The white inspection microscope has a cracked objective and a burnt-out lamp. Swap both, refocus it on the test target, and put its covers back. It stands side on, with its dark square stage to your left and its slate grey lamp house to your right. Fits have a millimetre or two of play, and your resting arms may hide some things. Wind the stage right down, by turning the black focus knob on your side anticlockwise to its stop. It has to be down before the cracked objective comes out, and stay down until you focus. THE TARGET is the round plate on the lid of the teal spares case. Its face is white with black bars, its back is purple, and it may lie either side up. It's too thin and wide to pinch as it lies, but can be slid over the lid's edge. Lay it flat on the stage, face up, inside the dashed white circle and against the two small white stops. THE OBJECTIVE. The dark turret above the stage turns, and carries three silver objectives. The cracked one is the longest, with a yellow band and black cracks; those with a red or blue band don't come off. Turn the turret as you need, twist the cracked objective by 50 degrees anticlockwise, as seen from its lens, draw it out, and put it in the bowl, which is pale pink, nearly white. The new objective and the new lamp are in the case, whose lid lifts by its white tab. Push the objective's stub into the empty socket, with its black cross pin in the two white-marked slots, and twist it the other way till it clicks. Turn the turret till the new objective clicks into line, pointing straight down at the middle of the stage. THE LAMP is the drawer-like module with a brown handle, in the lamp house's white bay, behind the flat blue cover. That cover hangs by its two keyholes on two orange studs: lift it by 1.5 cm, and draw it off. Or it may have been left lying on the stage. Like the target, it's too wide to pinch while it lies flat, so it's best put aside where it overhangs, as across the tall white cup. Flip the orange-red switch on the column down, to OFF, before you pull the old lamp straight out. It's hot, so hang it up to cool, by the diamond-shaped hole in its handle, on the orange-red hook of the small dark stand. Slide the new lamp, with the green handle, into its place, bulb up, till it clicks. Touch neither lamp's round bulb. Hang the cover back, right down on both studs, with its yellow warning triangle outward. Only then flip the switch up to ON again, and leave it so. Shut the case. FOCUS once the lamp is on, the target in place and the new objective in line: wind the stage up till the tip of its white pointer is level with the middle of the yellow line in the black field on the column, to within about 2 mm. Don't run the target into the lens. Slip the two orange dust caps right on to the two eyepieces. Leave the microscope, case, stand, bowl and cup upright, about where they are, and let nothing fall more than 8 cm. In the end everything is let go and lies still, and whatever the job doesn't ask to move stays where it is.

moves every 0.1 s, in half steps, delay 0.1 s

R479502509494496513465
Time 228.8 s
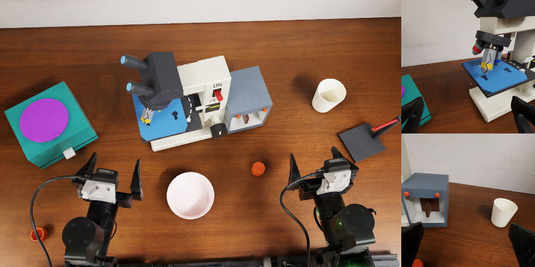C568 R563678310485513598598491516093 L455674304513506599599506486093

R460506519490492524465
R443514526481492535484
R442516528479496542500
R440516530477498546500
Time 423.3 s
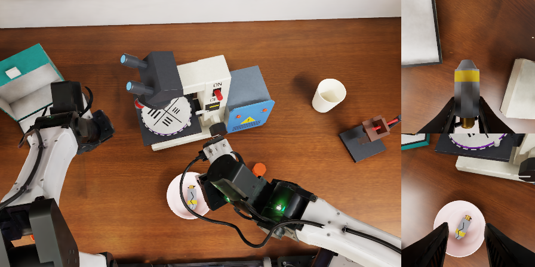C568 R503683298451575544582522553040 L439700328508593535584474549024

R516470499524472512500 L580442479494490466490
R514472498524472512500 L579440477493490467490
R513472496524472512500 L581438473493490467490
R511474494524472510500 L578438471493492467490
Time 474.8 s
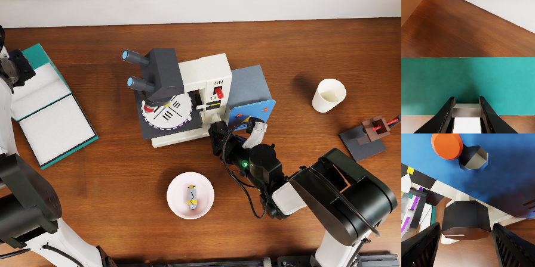C568 R511704332442530576558580513057 L387674357465578552583500555026

L500500498500500500508
hold
R515490481 L513502478
R528482463 L527502457
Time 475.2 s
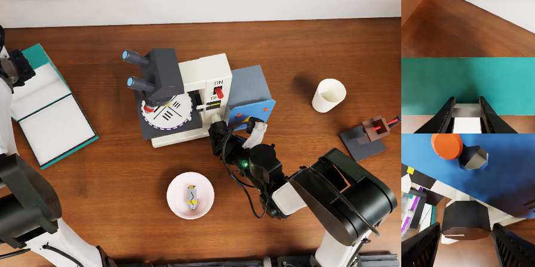C568 R511703332442530576558580513057 L387674357465578553583500555026

R543462452500498500500 L542508434
R547450454 L550512423498500500500
R534458470 L536510446
R525450480499494504500 L531514454
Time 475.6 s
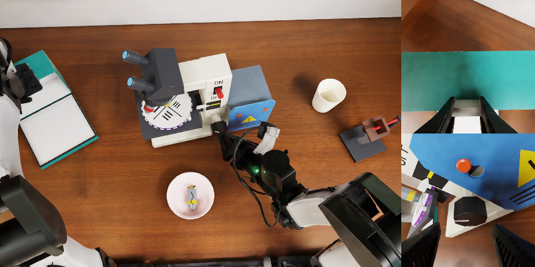C568 R518696326443529577558580513057 L393674349466576555584499554026

R527456481490492500500 L527514457
R530426485495490505500 L534520448498496500500
R513426492503490508500 L524516462
R508420497506488509500 L522518464500494500500
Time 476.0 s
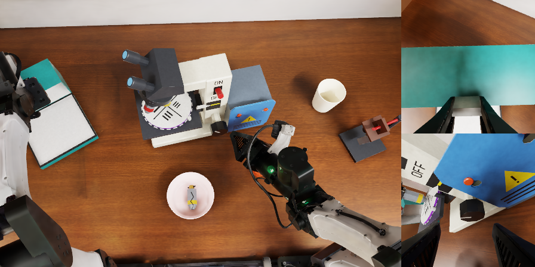C568 R524689324444535575559580508057 L397677342465576555585500553026

R513426496499488506500 L524520462
R521408494499488506500 L531528452500494500500
R508418499505488507500 L522520464
R506416497505488507500 L521522466502496500500
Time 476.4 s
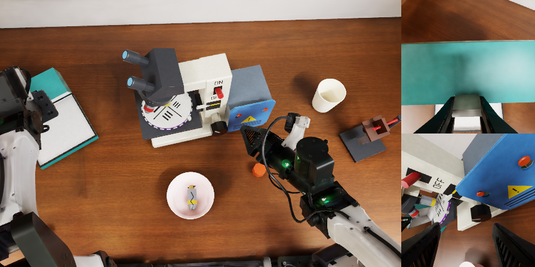C568 R529679323442536573558581506057 L401680336465575556585500553026

R511426492499488504500 L521526466504496501500
R519408493499488506500 L526534459
R510416496505488507500 L521526468
R509418494505488507500 L518526473502494502500
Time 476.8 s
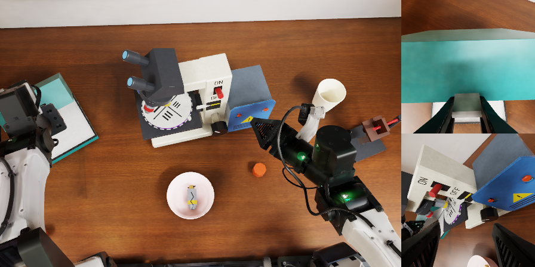C568 R533668323440538571557582504057 L404685331464574557585500553027

R513424490499486506500 L518528473505494503500
R519408491501488506500 L521538466505494503500
R507418493505488505500 L516530473
R507420491505486505500 L513528478502494502500
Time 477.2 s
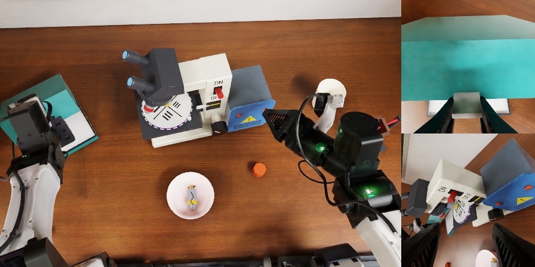C568 R537658323438539568556583503057 L407691327463572558585501553027

R515422491501486504500 L511526482507496503500
R521410494501488504500 L515534479509496505500
R508430497503488504500 L511526482504496501500
R507432495503486506500 L510528484504496501500
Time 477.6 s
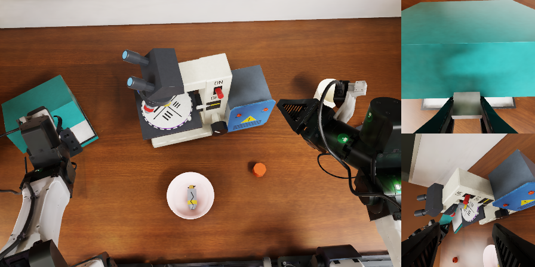C568 R542645322437539567555584502057 L409697323461570560584501554026

R513436494497486505500 L507524491507496503500
R518428497499488504500 L508530489507496503500
R512430498503486504500 L508530489505496503500
R502456498505488503500 L505520491
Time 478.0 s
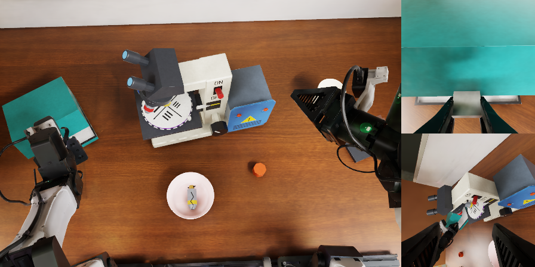C568 R546636321435541564554584500057 L411702321460567563584500554026

R496476499505490503500 L503522491
R491492497501492504500 L503524493502494502500
R494494499501494504500 L503528493502494502500
R496494499501494504500 L501520496
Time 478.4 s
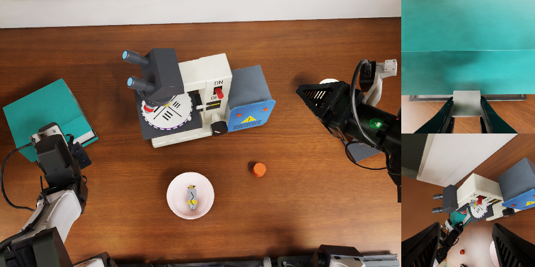C568 R546632321433540563553584503057 L411707320459566563584501554026

R496494499501494504500 L500514498
R496494501 L500512498504496501500
R496496501 L500514498504496501500
L500514500
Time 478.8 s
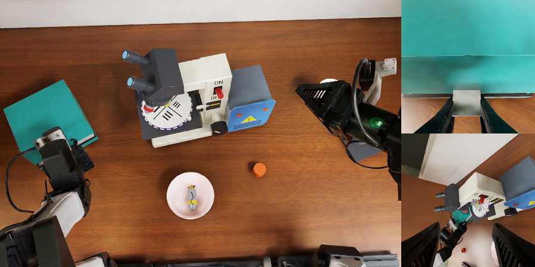C568 R545632321431539562552585505057 L412710319459565564584500554026

L500514500
L500508500
hold
hold
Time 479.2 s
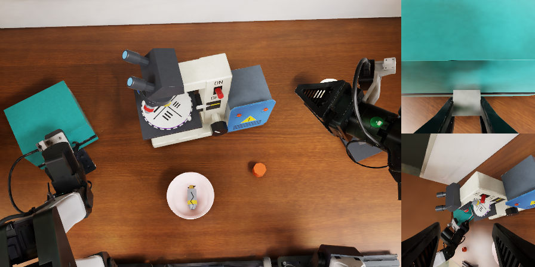C568 R545631321431538561552586505057 L412713319459565564584500554026

hold
hold
hold
hold
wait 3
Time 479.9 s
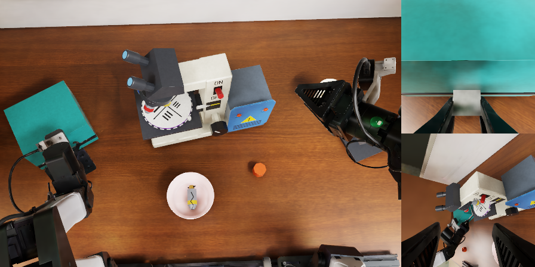C568 R545631321431538561552586505057 L412713319458565564584500554026

hold
hold
hold
hold
L498498500502498502524
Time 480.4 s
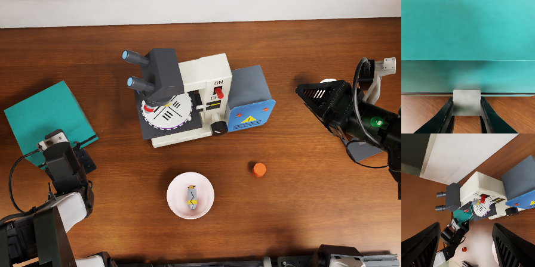C568 R545631321431538561552586505057 L412713319458565564584500555026

L498498502502498502524
L502500502500502502512
L506502501
L507502503
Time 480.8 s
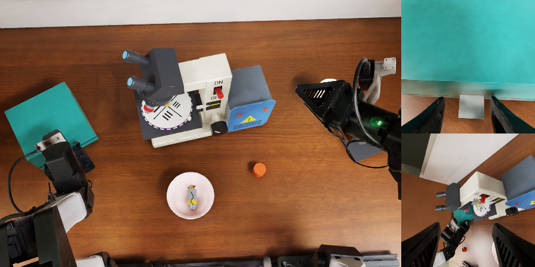C568 R545631321431538561552586505057 L411712318455564563582500558049

L507502503
L507502503
L507502503
L516486487
L524468472
L543446465502506500500
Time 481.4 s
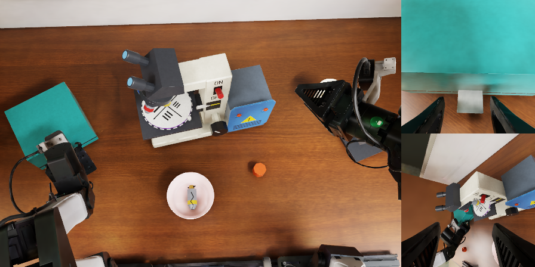C568 R545631321431538561552586505057 L413713316457566562583502556049

L554428473506508501500
L562432480504510501500
L560438484504508501500
L557438489504506501500
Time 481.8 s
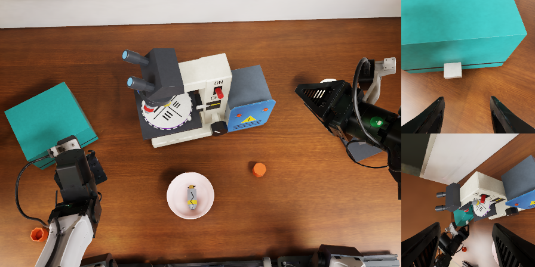C568 R545631321431538561552586505057 L425706310464569563588503546049

L533442503508500501500
L532434511512500502500
L544432507510502500500
L559428502508506501500
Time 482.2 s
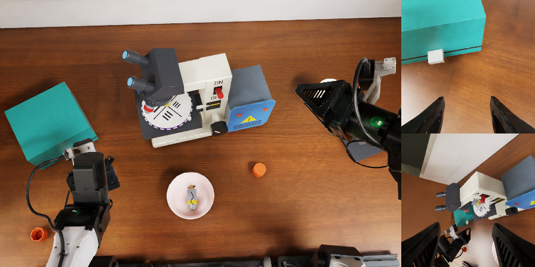C568 R545631321431538561552586505057 L435702307470572563592505538049

L536432510514498500500
L538436510514498498500
L547440502510500498500
L563436504508504497500
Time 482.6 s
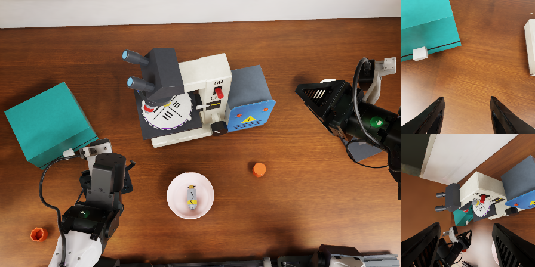C568 R545631321431538561552585505057 L445698305475573563595507529049

L540438510512498496500
L542444511512498496500
L554452505508502497500
L572448504506506497500
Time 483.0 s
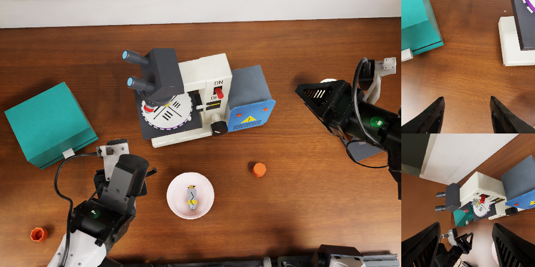C568 R545631321431538561552585505057 L455693304481574565598507521049

L546454509507498495500
L548456510509498494500
L558462507505502495500
L576458508505506495500
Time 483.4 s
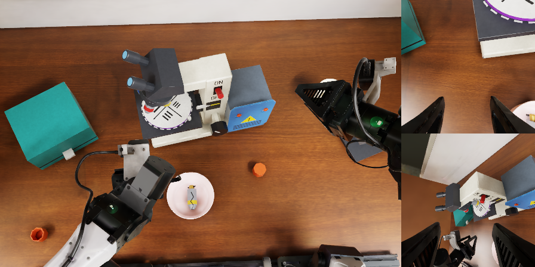C568 R545631321431538561552585505057 L466691302486576563599508512049

L550462510507500495500
L553466512507500493500
L560470510505504495500
L579472509501510494500
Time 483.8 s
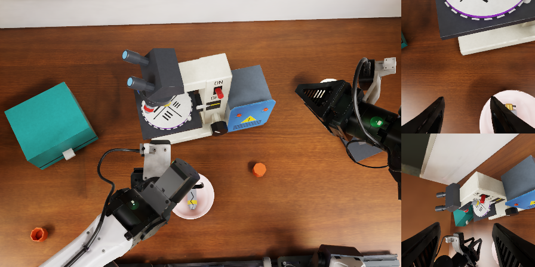C568 R545631321431538561552585505057 L477690302491577563600508504049

L555472511503504495500
L557476511503504493500
L569480511501508494500
L587484510499512494500
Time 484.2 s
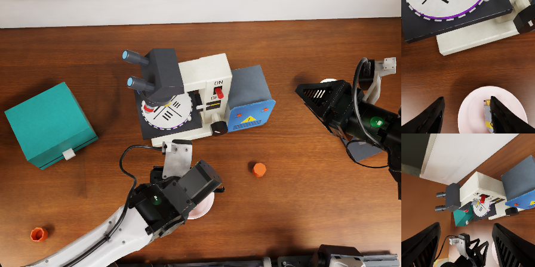C568 R545631321431538561552585505057 L488690302496579561600508496049

L565482512501508492500
L569486513500508490500
L577490514500510490500
L594496515498516490500
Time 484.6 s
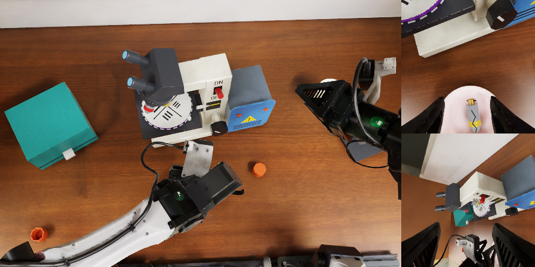C568 R545631321431538561552585505057 L498691302500580559599509488049

L567492511499510492500
L567494511497512492500
L580496515497514492500
L594504517497518492500
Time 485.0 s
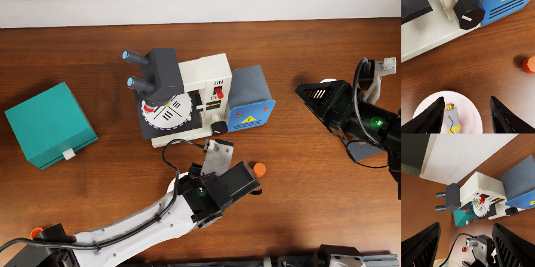C568 R545631321431538561552585505057 L509694303505582557598507481049

L569500511497514494500
L567502511497514494500
L578504516499516494500
L588510518497518494500
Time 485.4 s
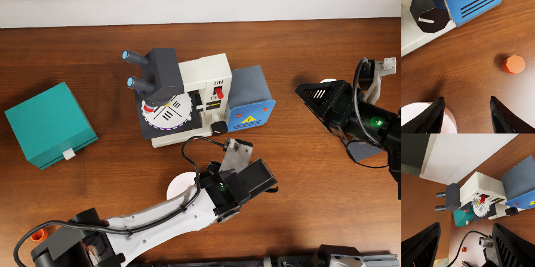C568 R545631321431538561552585505057 L520699304510584553596505473049

L567506513497516494500
L559502513499512494500
L555498515499512494500
L555500515499510494500
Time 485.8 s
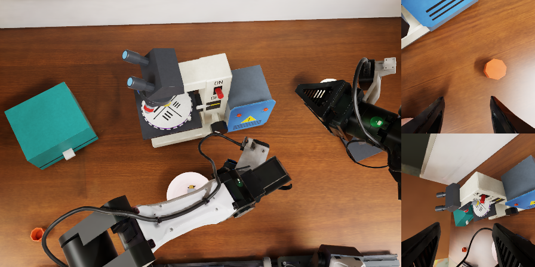C568 R545631321431538561552585505057 L529703305515585550594504466049

L547500513499508494500
L542494511501508494500
L538490512501506494500
L536490512501506494500
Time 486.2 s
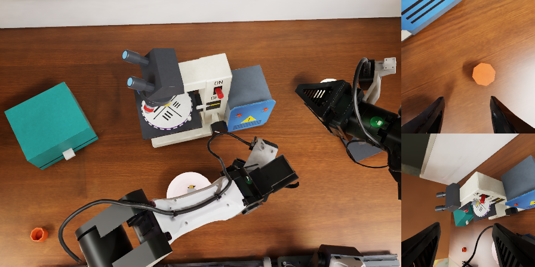C568 R545631321431538561552585505057 L533706306517586548592503461049

L534490513501504494500
L534490513501504494500
L534490513501504494500
L531486513503504493500
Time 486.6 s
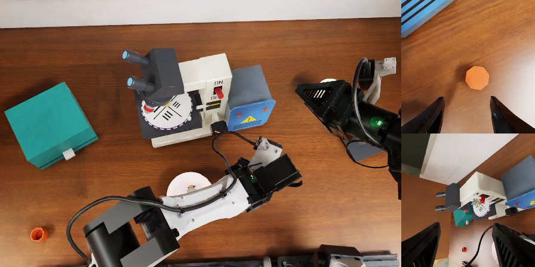C568 R545631321431538561552585505057 L536708306518587546591503459049

L524484510503502495500
L522482511
L520482511
L518484511
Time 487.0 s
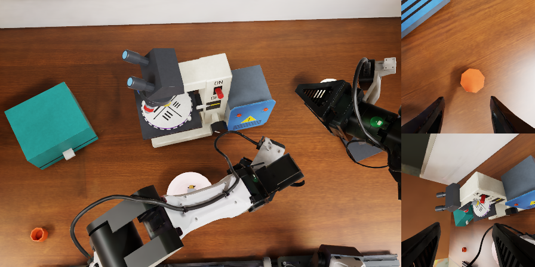C568 R545631321431538561552585505057 L538708306519587546591502458049

L516484510
L511488508
L505492505
hold
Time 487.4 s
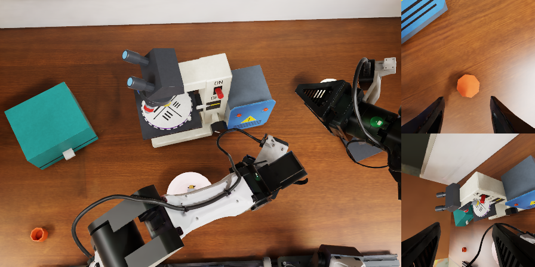C568 R545631321431538561552585505057 L540706307521586547591501458049

hold
hold
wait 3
L498518502500510500500
L498536502500520500500
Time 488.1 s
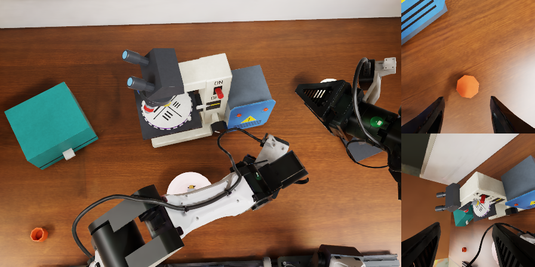C568 R545631321431538561552585505057 L540706308521585547591501458049

L496552501496524503500
L483570495493522509500
L479558495493514509500
L482548499493510507500
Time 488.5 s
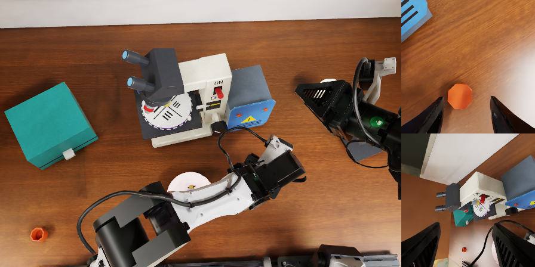C568 R545631321431538561552585505057 L543710309527584546586500449049

L486540502494506503500
L487540504494502503500
L484534501494500503500
L486532500
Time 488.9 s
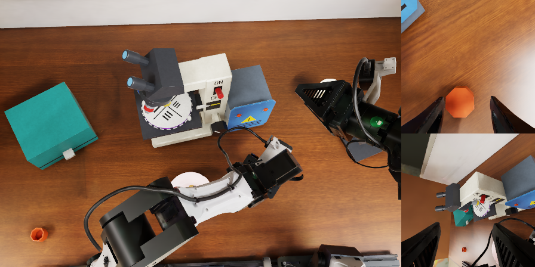C568 R545631321431538561552585505057 L543714309528585545584501446049

L488528502
L488532504
L488532504
L488526504
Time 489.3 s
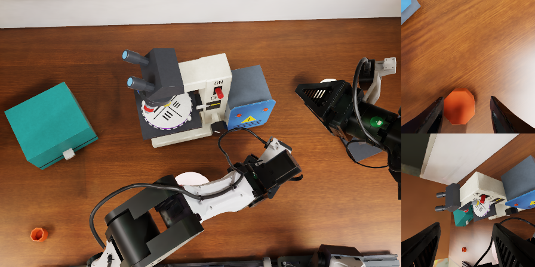C568 R545631321431538561552585505057 L543717310527585545584501446049

L488518504
L490512504
L490510504
L490510502
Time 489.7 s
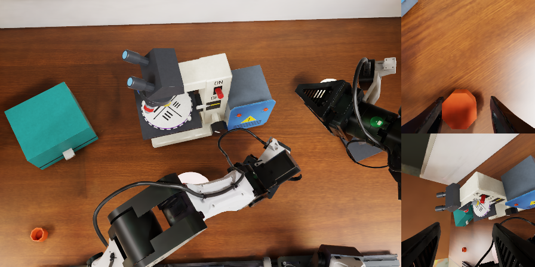C568 R545631321431538561552585505057 L543718310527586544584502446049

L490512500
L489512496
L491510495
L493508497
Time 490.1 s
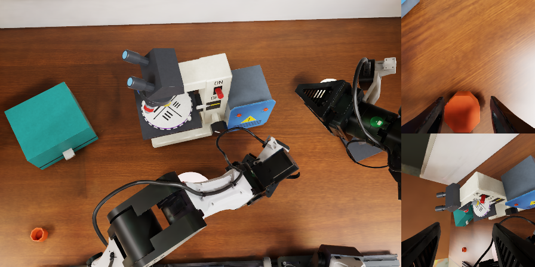C568 R545631321431538561552585505057 L543719311527586544584501446049

L496504499
hold
hold
hold
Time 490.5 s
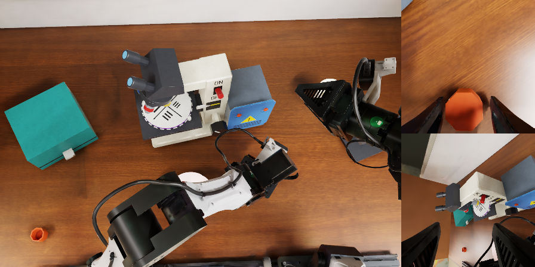C568 R545631321431538561552585505057 L542720310527586543584501446049

hold
L500500500500500500475
L500500500500500500475
L500500500500500500488
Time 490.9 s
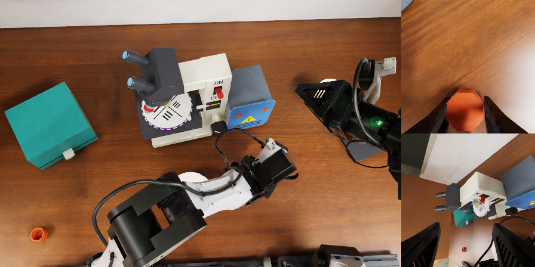C568 R545631321431538561552585505057 L542720310527586543584501446034

L500500500500500500493
L500500500500500500493
L500500500500500500493
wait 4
L500474502
L498450502
L490422504502498498490
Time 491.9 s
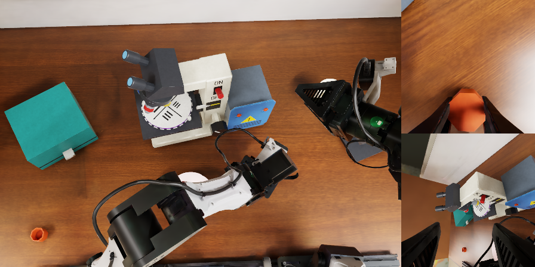C568 R545631321431538561552585505057 L542720310526587543584501446032

L487394510503496491490
L474362514507490479490
L458340515507486470490
L438338508507482468490
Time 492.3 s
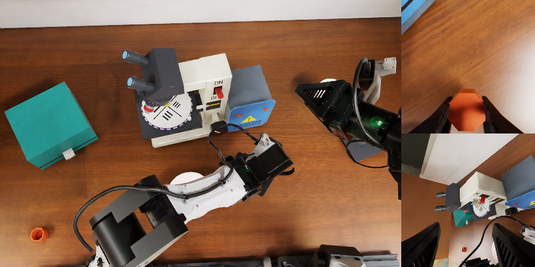C568 R545631321431538561552585505057 L535710310524588541585501448032

L423354498501480471490
L418368493499480472490
L418372493497480472490
L418372493499480472490
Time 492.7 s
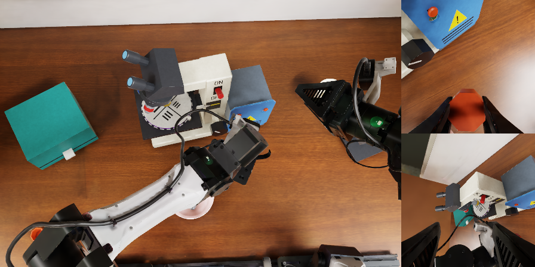C568 R545631321431538561552585505057 L521688311529584545590492457032

L418372495499480472490
L416372497499480470490
L419364503503480467490
L424352508506482465490
